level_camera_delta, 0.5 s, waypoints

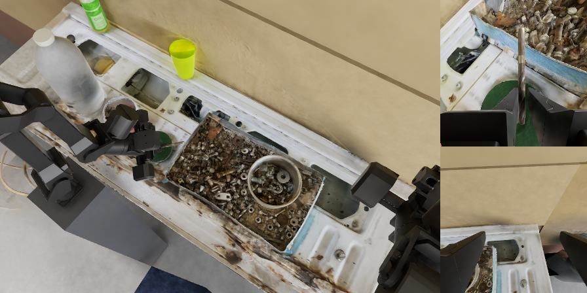R 320 525 152, 47 62 63, 80 1 -60, 86. L -171 864 385, 59 75 28, 14 25 -96, 8. Camera 914, 0 91 41, 100 0 0

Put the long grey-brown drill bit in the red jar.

R500500500 L503444500500500499492
